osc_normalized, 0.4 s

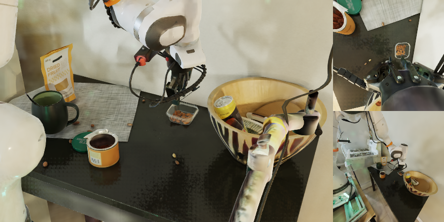R 598 -176 125, 18 8 -98, 97 -16 17, 38. Camera -431 -441 761, 81 24 -54, 28 -96 0

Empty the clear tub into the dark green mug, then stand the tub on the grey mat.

[0.077, 0.022, -0.232, 0.000, -0.011, 0.015, 0.13]
